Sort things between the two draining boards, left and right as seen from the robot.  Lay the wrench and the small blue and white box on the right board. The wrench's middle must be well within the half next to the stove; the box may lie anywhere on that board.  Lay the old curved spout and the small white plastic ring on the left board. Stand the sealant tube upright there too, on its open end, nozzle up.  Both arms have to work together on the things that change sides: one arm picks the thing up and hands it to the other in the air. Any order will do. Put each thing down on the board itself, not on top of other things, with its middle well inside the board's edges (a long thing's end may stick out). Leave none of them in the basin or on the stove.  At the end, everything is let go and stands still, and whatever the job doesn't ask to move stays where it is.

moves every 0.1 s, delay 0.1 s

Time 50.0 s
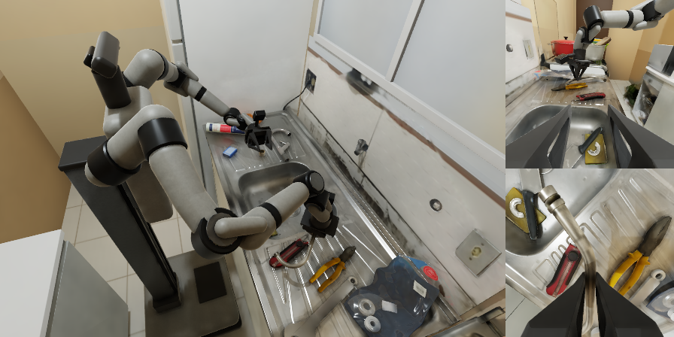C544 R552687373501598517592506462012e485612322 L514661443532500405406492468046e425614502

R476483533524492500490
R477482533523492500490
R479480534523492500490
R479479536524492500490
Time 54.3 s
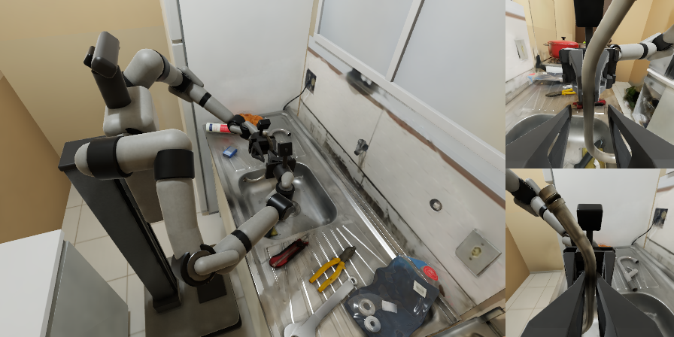C544 R518654434469501595595509531012e471641322 L518661429532499405405491469038e429618499

L501500500501500500470
L500500500500500500488
L500499500500500500488
L500499500500500500488
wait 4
R500500500500500500524
R500500500500500500524
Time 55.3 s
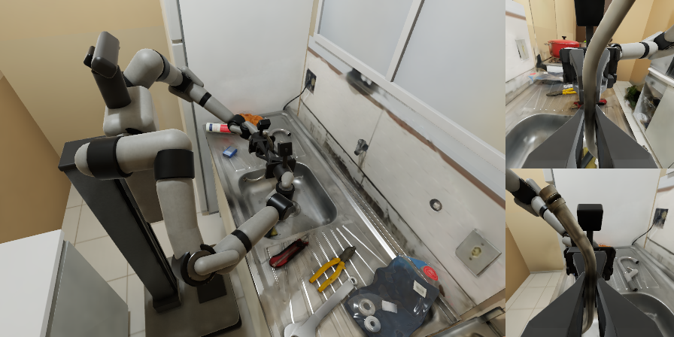C544 R518654434468501595595509532014e471641322 L518661429532500405406491468012e429618499

R500500500500500500520
L501501502
L501501502
L501501501
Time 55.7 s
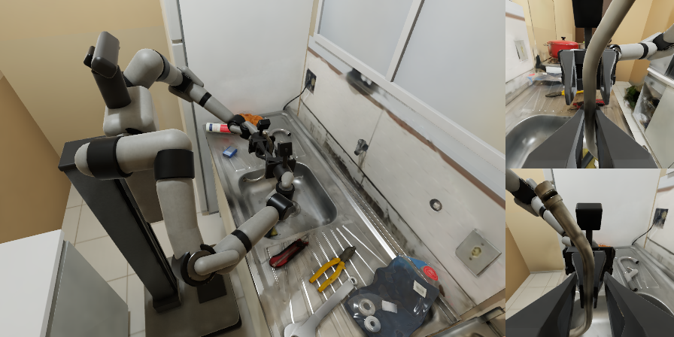C544 R518654434468501595595509532034e471641322 L518661429531499405405491469012e429618499

L501501501
R500500499 L498501510
R501500497 L495501519
R501500496 L489505536504499502490
R501500495 L487506550508498502490
R502500493 L487513551516498505490
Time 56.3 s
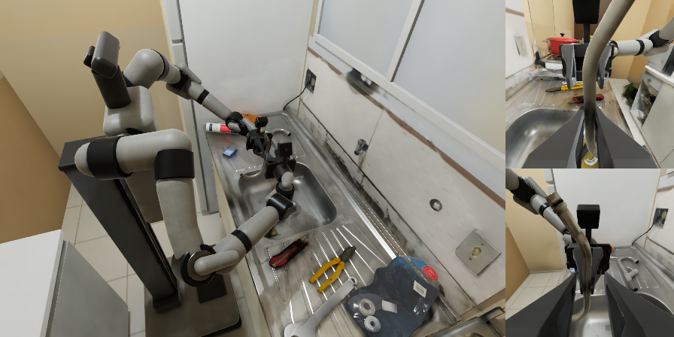C544 R518654434468501595594509532034e471640322 L514663436531504405405490469012e426615501

R503499492 L490515546522498507490
R503500491 L490516542524499508490
R503501490 L489518540524498508490
R503502489 L489519538524499508490
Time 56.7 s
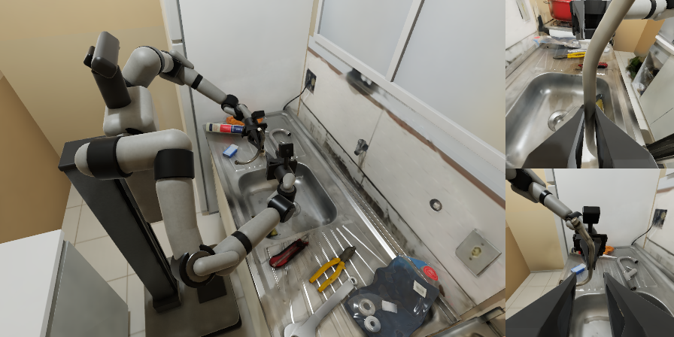C544 R518653432468501595594508532034e471639321 L510669455531534411407490464012e421603504

R503502489 L490517538524499508490
R504501488 L491516539524498508490
R506500487 L490516539524499508490
R508500487499500500500 L489517538524499508490
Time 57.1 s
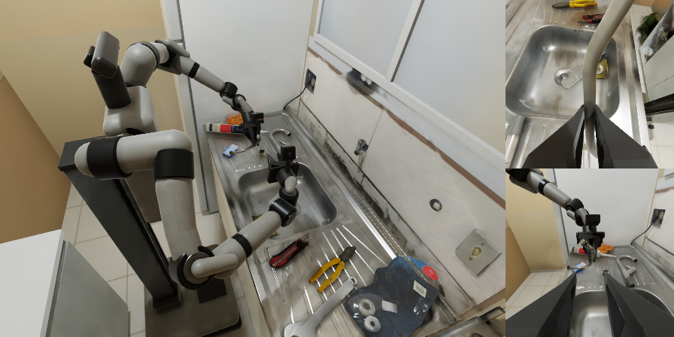C544 R520653428468501595594508532034e470638319 L505678471525566429409491460012e418594504

R508500488 L490516538524499508490
R509498490498500500500 L490516538523499508490
R510496492497500499500 L491516537523499507490
R511494494497500499500 L492517537524500507490
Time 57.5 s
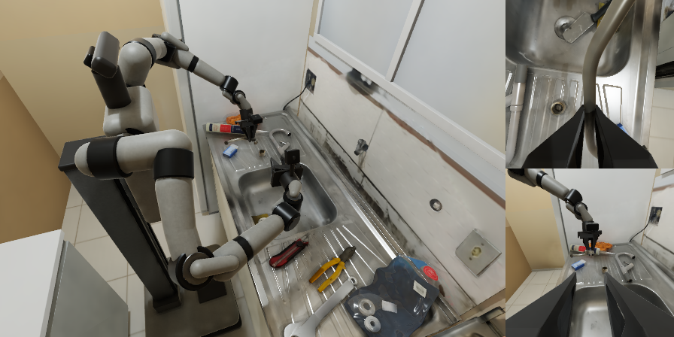C544 R523653424468502595594509532034e471636318 L500686487516588456411493455012e419590503

R510495494497500499500 L491518536524500508490
R509496495497500499536 L493521534523500508490
R509496496497500500536 L493524535522499507490
R508497497497500500522 L496529523515500505490
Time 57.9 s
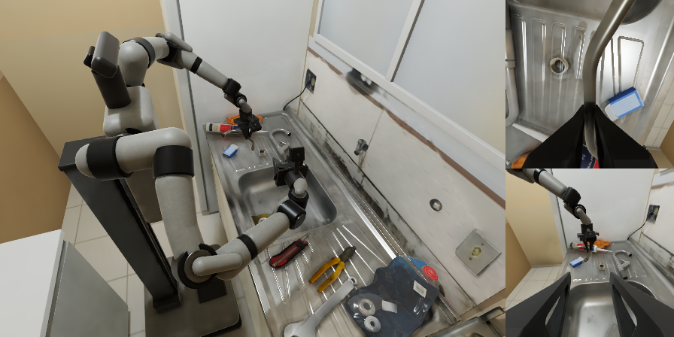C544 R526651423468506595595509531057e473634318 L495694502504599488412498453012e422590502

R507497498 L498533512508500503490
R506497498498499499500 L499532504504500501490
R506497498 L498529500
R506496499498500499500 L502520500
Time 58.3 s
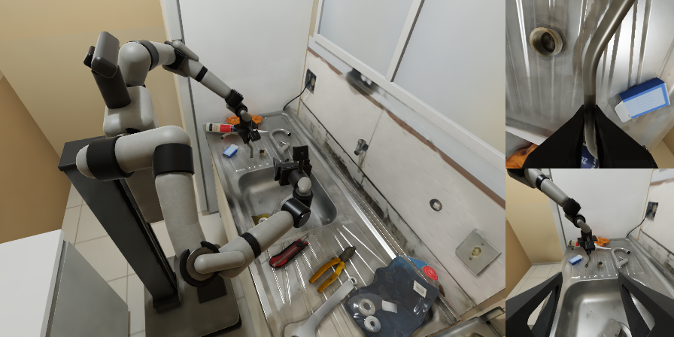C544 R528650422468509594594509531069e474632319 L493706507499600499412499452012e427596501

R505497499 L504515501
R505498499 L506511501
R505499499498500500500 L505510500
R504498499 L503506499500501499522
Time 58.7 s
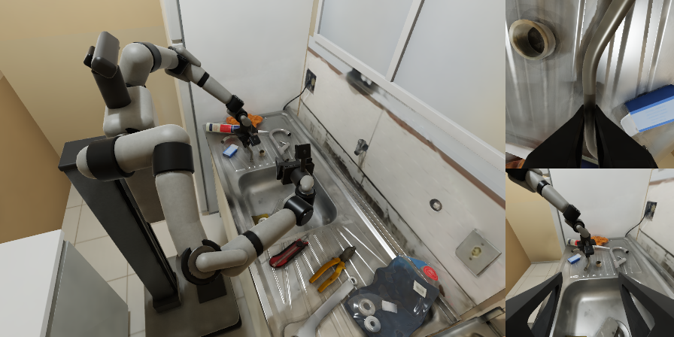C544 R530650422468511594595509531069e475632319 L493711508499600500413499452012e429600501

R503497500 L502502500500501499522
R502499500 L503500501500500499518
L503500501
L503500501
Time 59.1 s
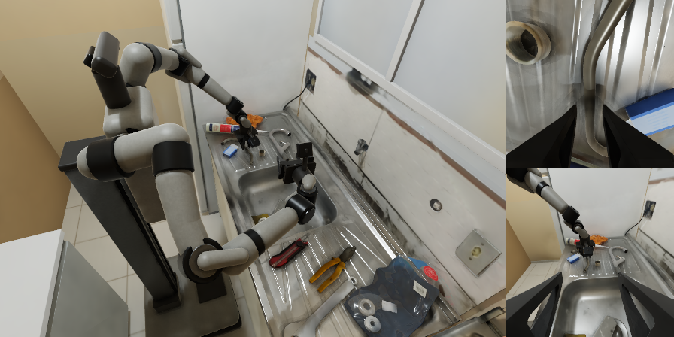C544 R531649422468512594595509531069e476631319 L493713507499600500412499452032e429601501

L503500501
L503500501
L502500500
hold
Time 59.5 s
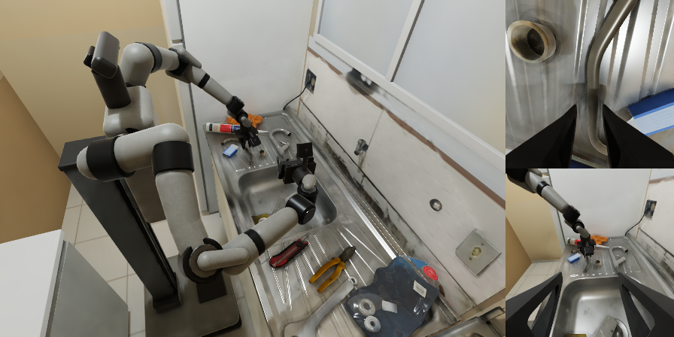C544 R531649422468512594595509531069e476631320 L494712508500600500412500452032e429601501

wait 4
L500490500
L500479500
L495465498500506500500
L488456500501511501500
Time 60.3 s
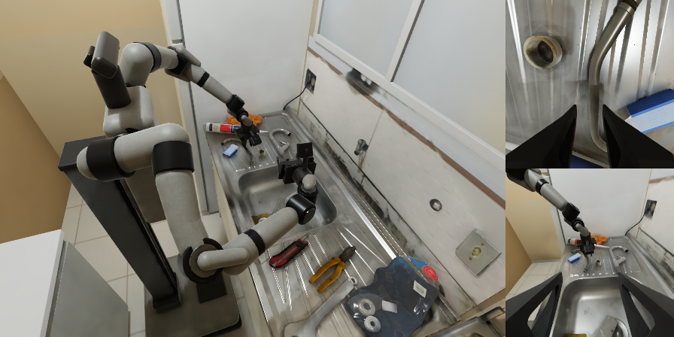C544 R531649422468512594594509531069e476631320 L495708506502600499411501454032e428599501

L479472497501518502537
L476488494500523501537
L473499491500525502523
L470501491500525503505
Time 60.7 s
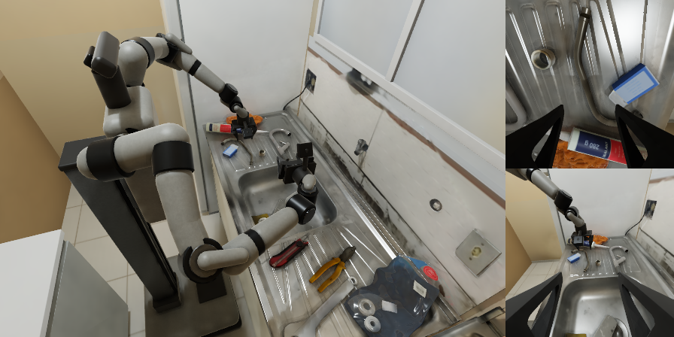C544 R531649422468512594595509531069e476631320 L490698504503600500402503481066e421589502

L474499491500525502500
L477496492501525501500
L476497492501525501500
L477498491500525501500
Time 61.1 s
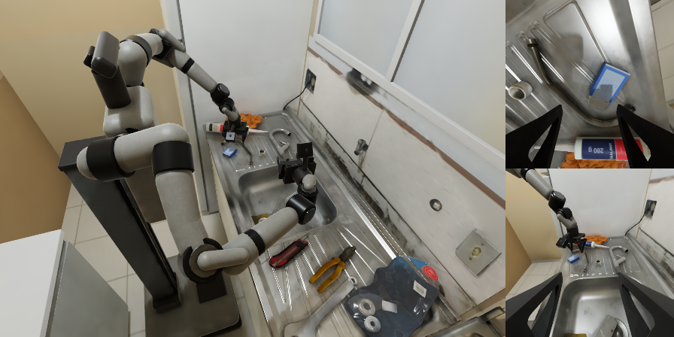C544 R531649422468512594595509531069e476631320 L480698499501600500402501519069e416585502

L481498493500521500500
L484498494500517500500
L487499496500512500500
L490499498500508500500
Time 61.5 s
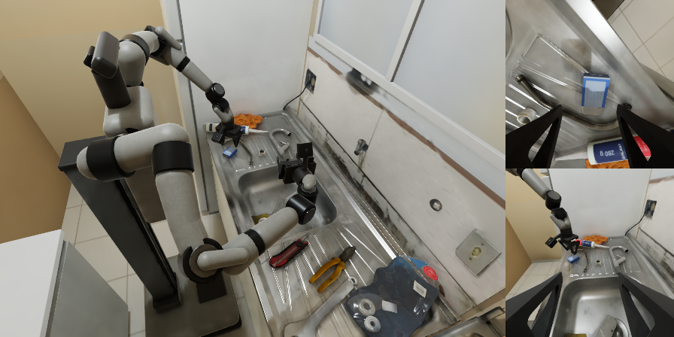C544 R531649422468512594595509531069e476631320 L474698496501600500411501547069e413583502

L493499499500504501500
L495499499
L496499500
L496500500
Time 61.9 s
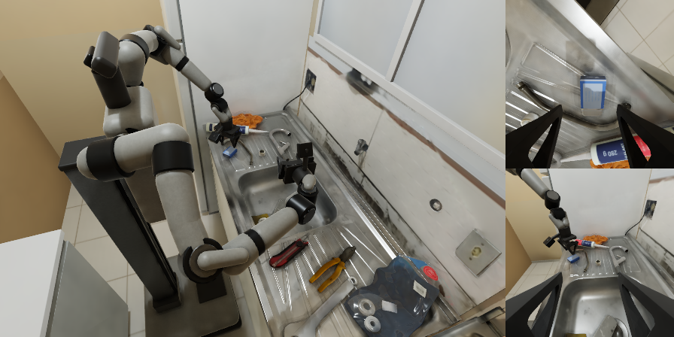C544 R531649422468512594595509531069e476631320 L473697496501600499414501551069e412582502

L496500500
L496500500
L497500500
L498500501
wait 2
L498513501
L497523501500501500500
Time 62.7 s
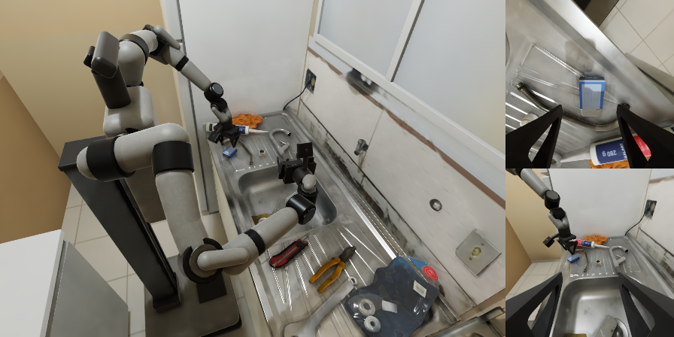C544 R531649422468512594595509531069e476631320 L472697496501600500414501551069e412583502

L497527500
L501522499
L504517500
L504514501
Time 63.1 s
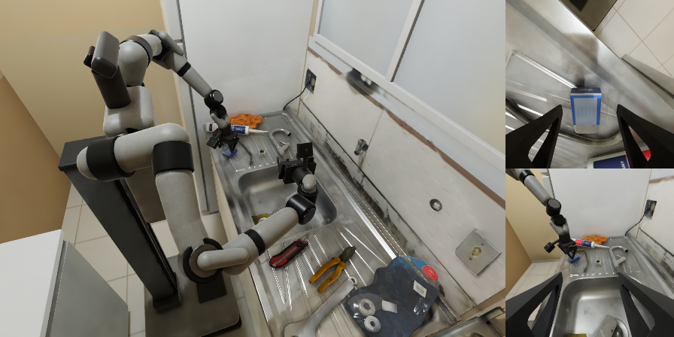C544 R531649422468512594595509531069e476631320 L470706496499600499415499552069e415587502

L505511500
L507508501
L508508501
L507508502
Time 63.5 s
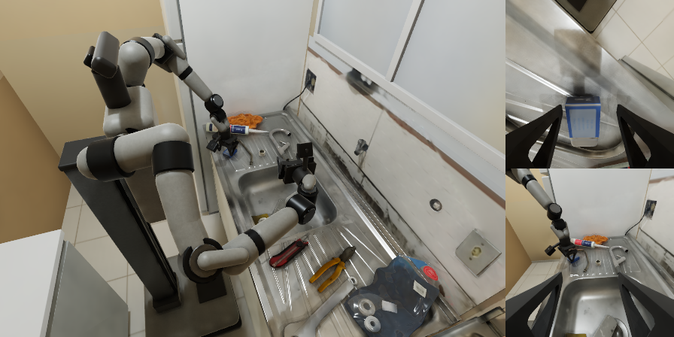C544 R531649422468512594595509531069e476631320 L469710495498600499415499553069e416590503

L506508501
L507506501
L508503501500500498461
L508501501500500498461
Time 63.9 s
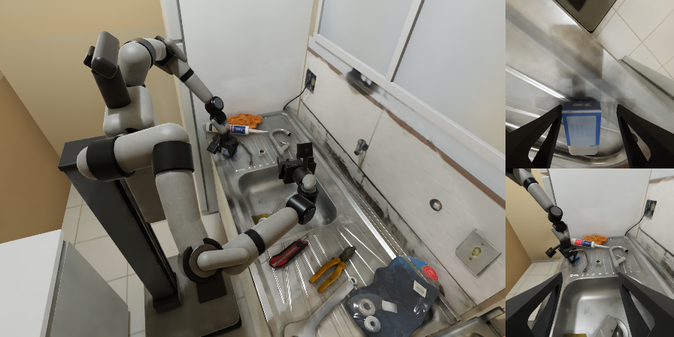C544 R531649422468512594595509531069e476631320 L469713495498600499415499553062e417592503

L507500501501500498475
L506500501501500498487
L505500501500500498487
L505500500500500498487
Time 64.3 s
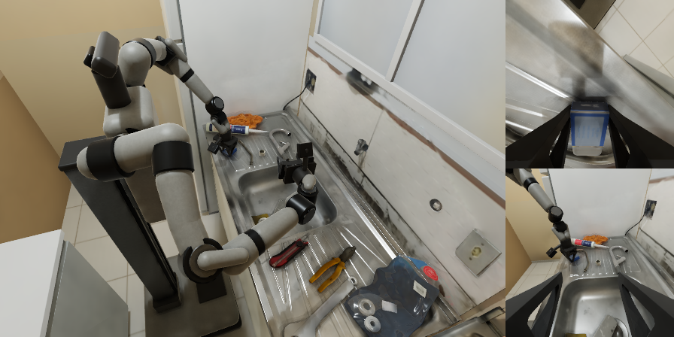C544 R531649422468512594595509531069e476631320 L470713496499600500415499552043e418592503

L504500500
L503500500
L503500500
L502500499
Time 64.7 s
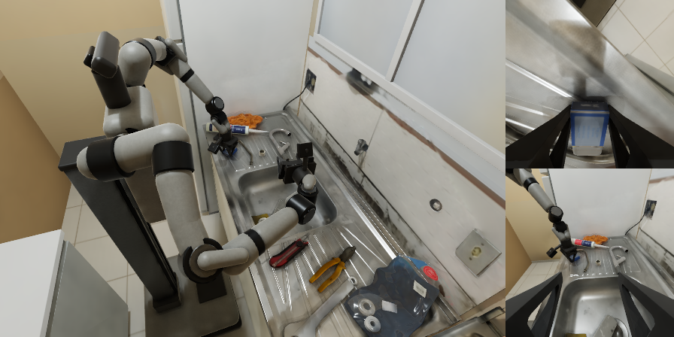C544 R531649422468512594595509531069e476631320 L470713496500600500415500552043e418592503

hold
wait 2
L500491500
L500481500
L500462499499500501490
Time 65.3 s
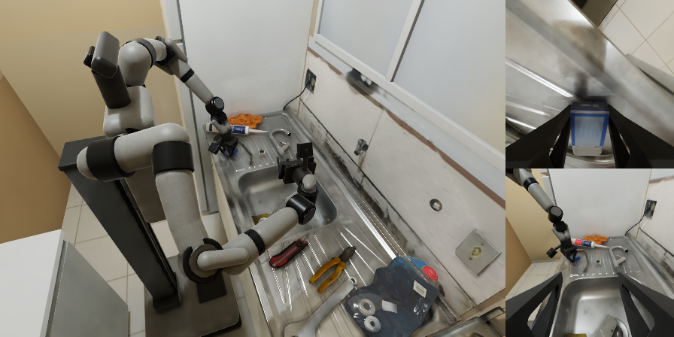C544 R531649422468512594595509531069e476631320 L471712495501600499415501553043e417591503

L498448504
L506443495493495502490
L513443486487492503490
L522454478483491504490
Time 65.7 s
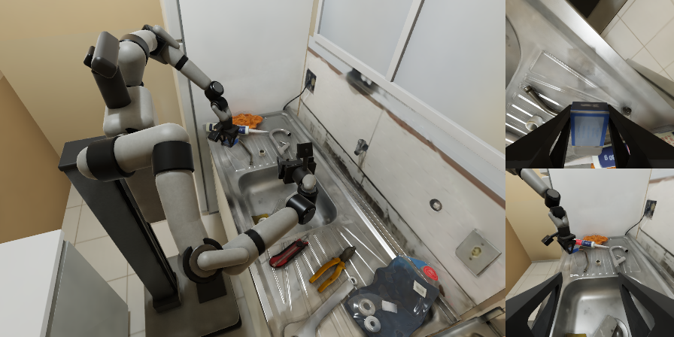C544 R531649422468512594595509531069e476631320 L474693492500600492413504549043e411582502

L524465472479491504490
L524475470478490505490
L522479468477490506490
L524478466477490506490
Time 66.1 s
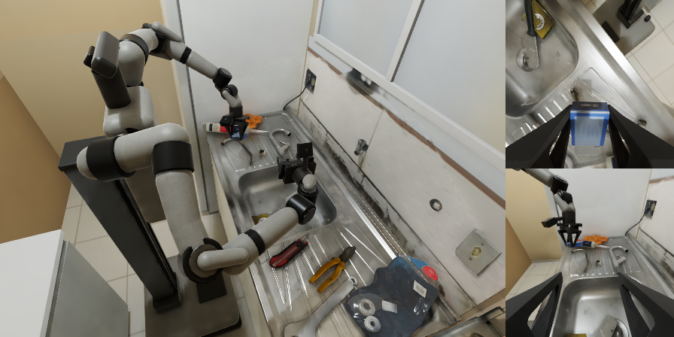C544 R531649422468512594595509531069e476631320 L485678481499593463407513533043e413581502

L525477468477490505490
L525477468477491505490
L525477468477491505490
L526477467476491505490
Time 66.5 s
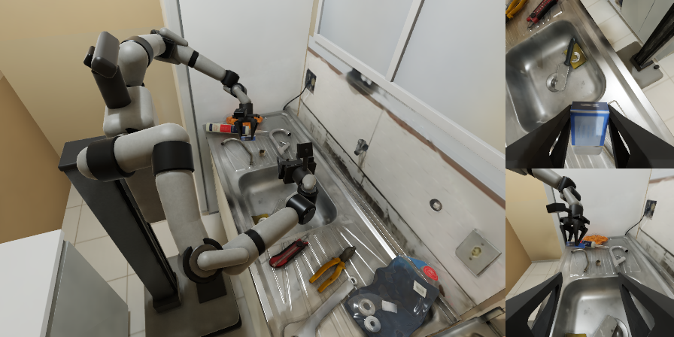C544 R531649422468512594595509531069e476631320 L497668467503576435402516514043e419587503

L526477468477490505490
L525477469477490505490
L525476468477491504490
L527475467476491504490
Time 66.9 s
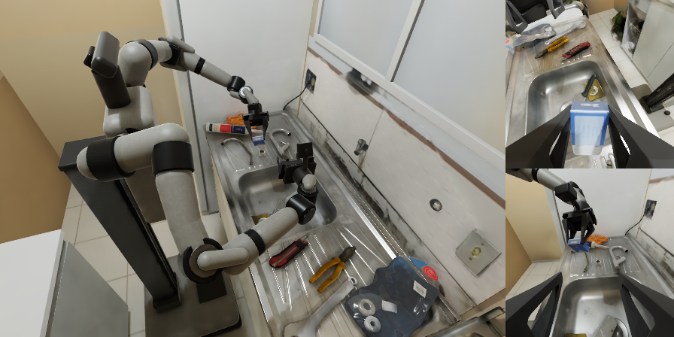C544 R531649422468512594595509531069e476631320 L509658454511551414401512495043e424593503

L528475467476490504490
L528475468476489504490
L527474467477490504490
L523477471480492503490
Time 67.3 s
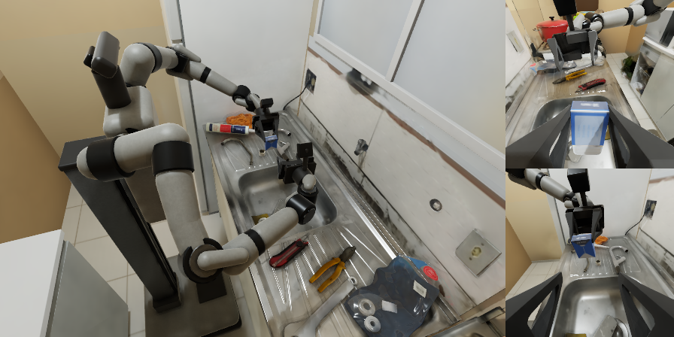C544 R531649422468512594595509531069e476631320 L521649442523522405403501477043e429600502

L520479475483494502490
L514485484488496501490
L509488488491497501490
L504492494495498501490
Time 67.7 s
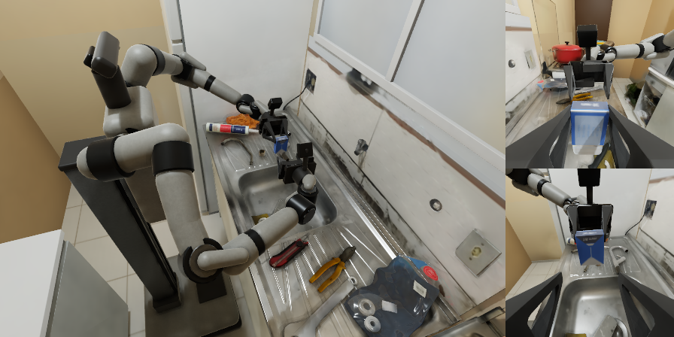C544 R531649422468512594595509531069e476631320 L528642434531503405405493469043e432606500

L501495497
L501496500
L501496501
L501496500
